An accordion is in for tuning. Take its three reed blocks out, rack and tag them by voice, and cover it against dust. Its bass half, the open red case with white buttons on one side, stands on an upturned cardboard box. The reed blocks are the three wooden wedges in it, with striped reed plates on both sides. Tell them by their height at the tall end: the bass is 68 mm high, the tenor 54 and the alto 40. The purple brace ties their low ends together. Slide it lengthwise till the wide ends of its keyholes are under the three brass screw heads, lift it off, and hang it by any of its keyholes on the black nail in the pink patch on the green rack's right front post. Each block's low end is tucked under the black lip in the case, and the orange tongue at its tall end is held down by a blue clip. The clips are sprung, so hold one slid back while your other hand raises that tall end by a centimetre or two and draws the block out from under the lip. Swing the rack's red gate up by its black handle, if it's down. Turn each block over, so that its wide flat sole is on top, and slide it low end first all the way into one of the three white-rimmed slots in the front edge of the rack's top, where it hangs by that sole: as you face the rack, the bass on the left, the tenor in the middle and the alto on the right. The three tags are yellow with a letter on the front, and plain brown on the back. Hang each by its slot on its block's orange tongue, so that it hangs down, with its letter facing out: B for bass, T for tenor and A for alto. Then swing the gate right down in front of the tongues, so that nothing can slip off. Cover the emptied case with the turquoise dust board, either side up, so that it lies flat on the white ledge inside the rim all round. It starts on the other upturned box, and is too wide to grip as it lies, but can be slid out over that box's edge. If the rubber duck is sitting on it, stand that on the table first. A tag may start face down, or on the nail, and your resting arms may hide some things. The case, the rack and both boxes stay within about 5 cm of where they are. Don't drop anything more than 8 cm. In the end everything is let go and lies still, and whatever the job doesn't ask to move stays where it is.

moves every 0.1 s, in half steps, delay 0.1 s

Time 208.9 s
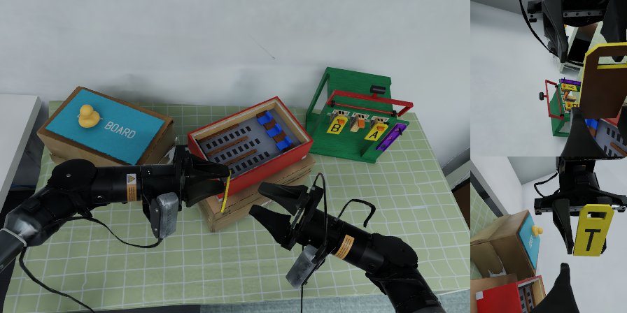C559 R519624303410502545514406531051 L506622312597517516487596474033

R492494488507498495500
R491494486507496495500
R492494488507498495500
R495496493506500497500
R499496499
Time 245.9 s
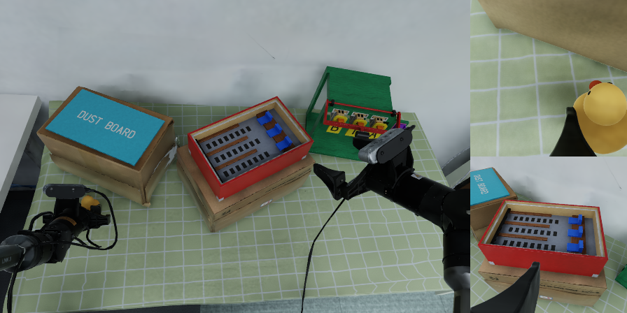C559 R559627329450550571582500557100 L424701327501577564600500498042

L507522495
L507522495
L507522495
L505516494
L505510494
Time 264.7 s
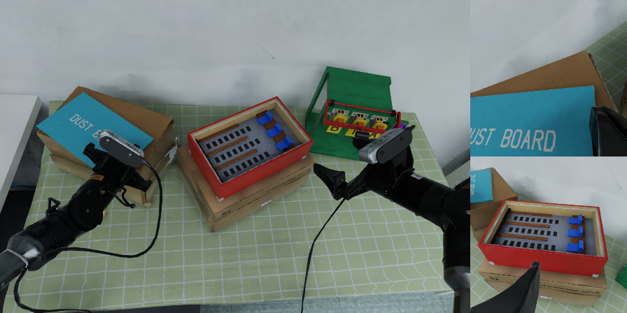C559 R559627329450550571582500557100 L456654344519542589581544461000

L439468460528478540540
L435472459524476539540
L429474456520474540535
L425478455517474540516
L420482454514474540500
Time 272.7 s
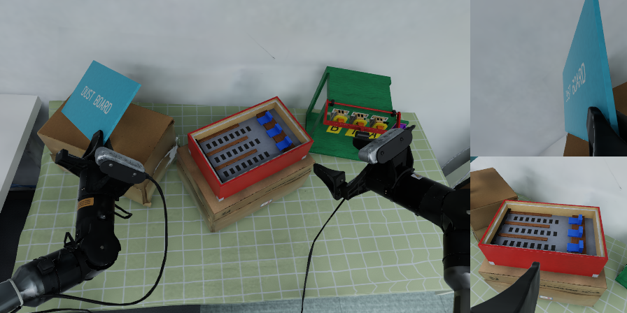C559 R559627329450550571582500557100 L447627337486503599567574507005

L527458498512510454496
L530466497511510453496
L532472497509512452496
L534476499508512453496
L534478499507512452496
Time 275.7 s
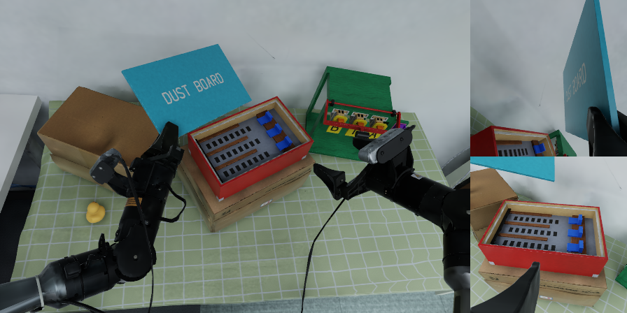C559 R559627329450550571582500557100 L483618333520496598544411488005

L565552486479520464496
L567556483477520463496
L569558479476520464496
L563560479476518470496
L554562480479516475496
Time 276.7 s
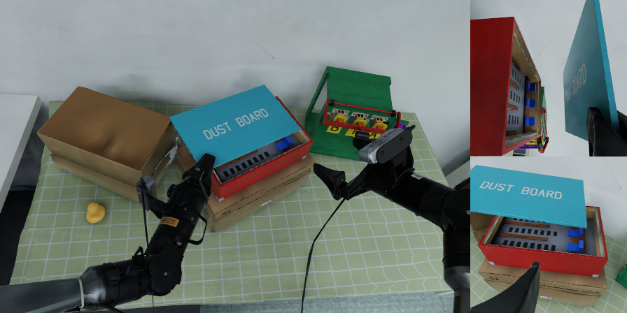C559 R559627329450550571582500557100 L499635328534505594507400503005

L504546498
L503538497
L501534499
L501532499
L500534500
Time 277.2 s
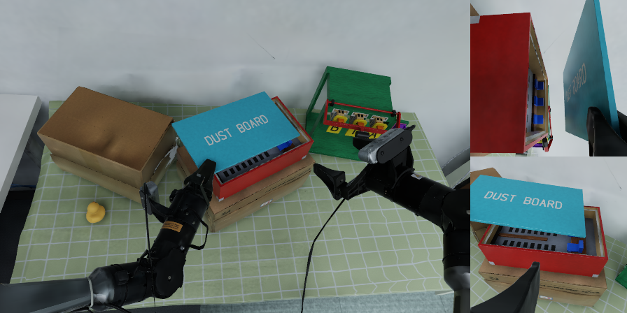C559 R559627329450550571582500557100 L500640327534506594507400503005

L500536500
L499536501
L497532503
L497526503
L496520502
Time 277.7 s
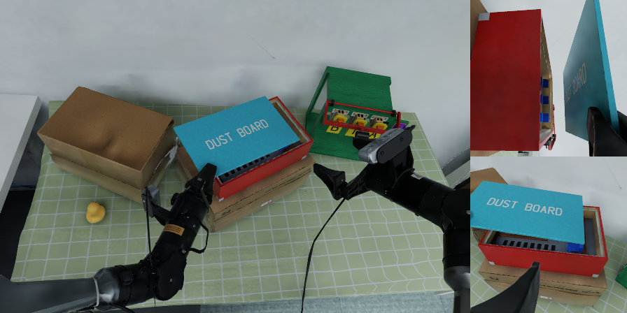C559 R559627329450550571582500557100 L500643327535506593507400503005

L494518503
L494520503
L494516503
L499510501
hold
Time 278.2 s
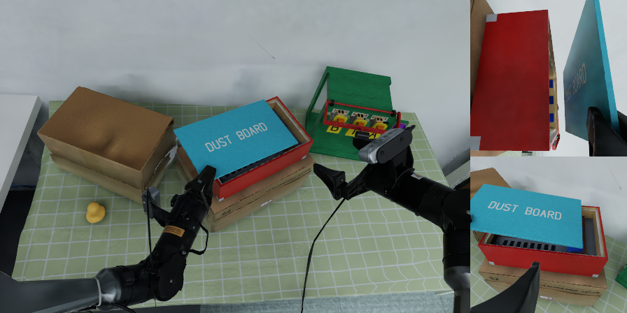C559 R559627329450550571582500557100 L500645327535507593509400504005

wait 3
L499504501
L501510501
L501514501
L501516501500500497496
L500516503
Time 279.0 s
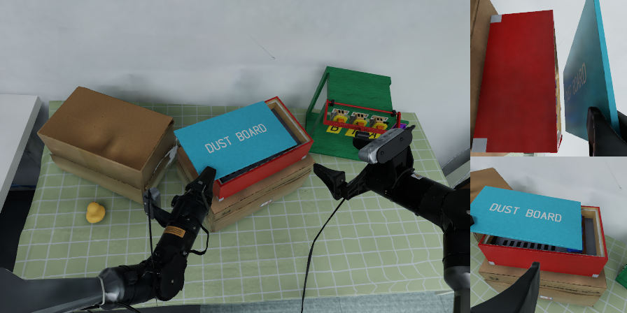C559 R559627329450550571582500557100 L500647327535507593509401504005

L500514503
L501508501
hold
hold
hold
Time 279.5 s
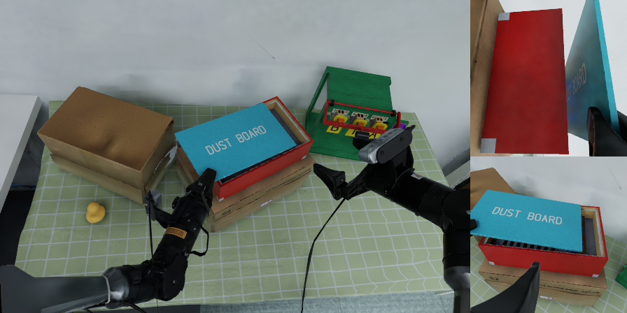C559 R559627329450550571582500557100 L500649328535507593508400504005

hold
L500504500
L499506499
L499510499
L500512500501502499496
L500514500
L500516500
L500510500
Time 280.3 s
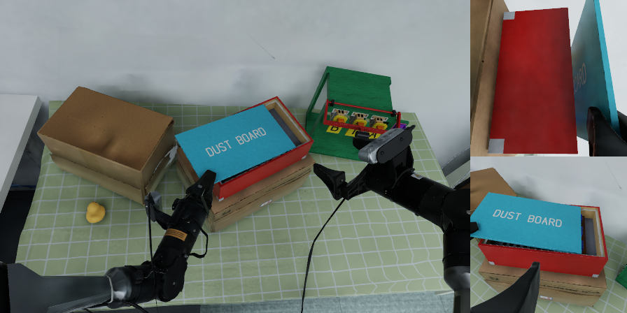C559 R559627329450550571582500557100 L500651328536506593507400503005

hold
hold
hold
hold
L499502499496498502536
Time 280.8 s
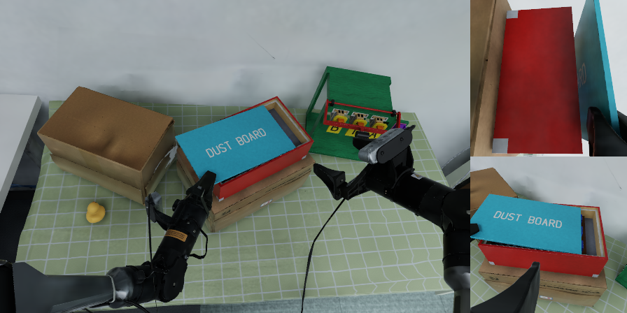C559 R559627329450550571582500557100 L500652328536505593507400503005

L500502500492498503536
L500502500490500505526
L500500500487500505507
L501500499485502505500
L504502498483502503500
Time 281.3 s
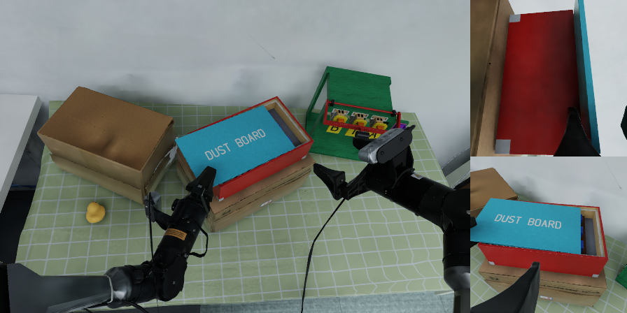C559 R559627329450550571582500557100 L499652328535509593510401506039

L495498470487502502527
L488494442492502500527
L481492438490506499514
L474492449490508496500
L469492496481516491500
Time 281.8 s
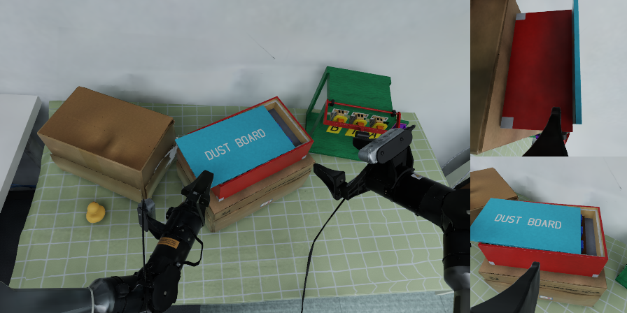C559 R559627329450550571582500557100 L497649321535514593510401511065

L471496531473524488500
L478504545464532494500
L486506539465538500500
L491508524464538510460
L494508516462534514460
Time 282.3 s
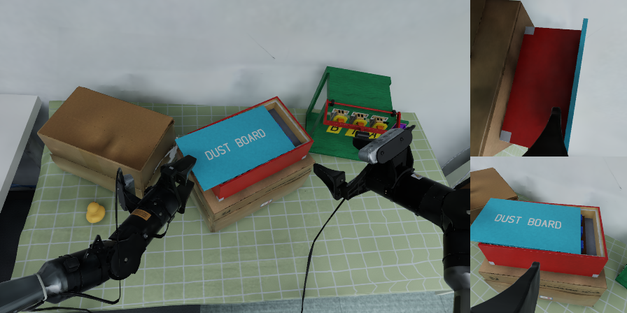C559 R559627329450550571582500557100 L489649330550530581509405530052

L493510507464530524460
L492510503464528527468
L490510499466524531481
L489514498464522532500
L487520496465518535500
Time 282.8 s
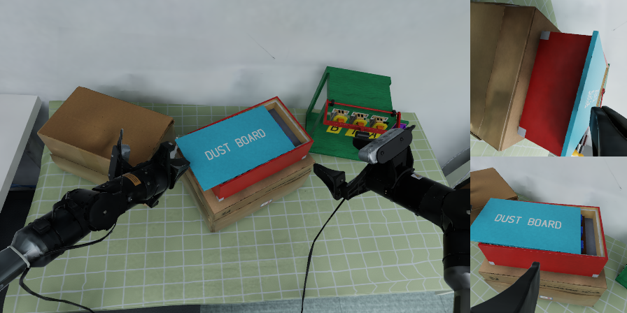C559 R559627329450550571582500557100 L486649333555552565529415544000

L488518492467518538500
L494516489470514535500
L497514489474514534500
L501516490481508523500
L507518490488506513500
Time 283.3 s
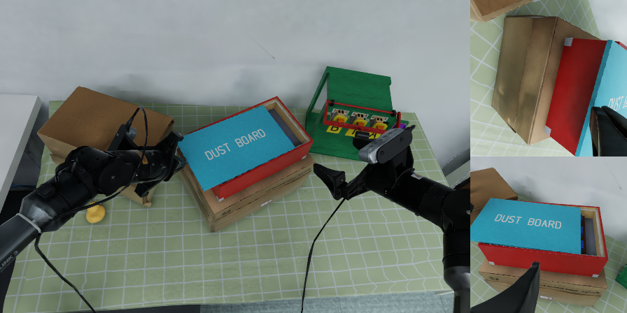C559 R559627329450550571582500557100 L483651334545575548553434554000

L510518490492504506500
L510512490493504502500
L508508488494502500500
L508504488494502500500
L508504488494502500500
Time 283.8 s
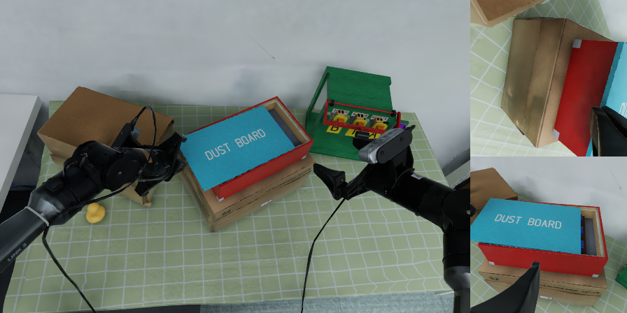C559 R559627329450550571582500557100 L484653334543577547555436554000

L508504488494502500500
L508504488494502500500
L507502490
L504500493
hold
hold
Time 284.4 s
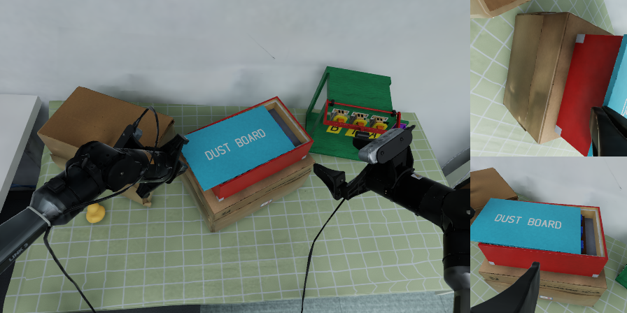C559 R559627329450550571582500557100 L484653333543578545555438555000

hold
hold
L506500503
L510502507500502500500
L512502508
L513502507
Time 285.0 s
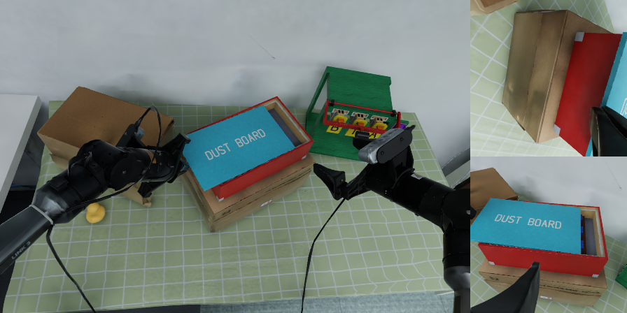C559 R559627329450550571582500557100 L486653333543578544556438555000

L514500508500504500500
L513500507
L512500508
L516500506
L516500506501504499500
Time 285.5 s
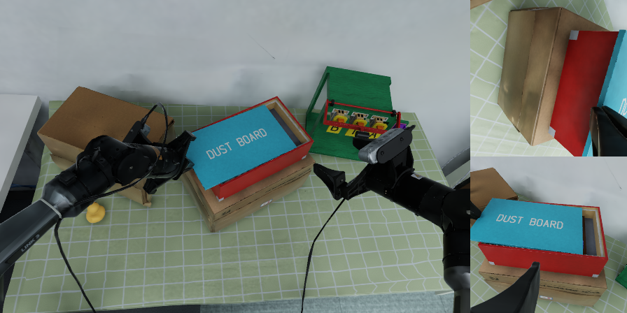C559 R559627329450550571582500557100 L488653335544578544556438555000

L516500506
L514500508
L514500508
L517500508501504499500
L517500508
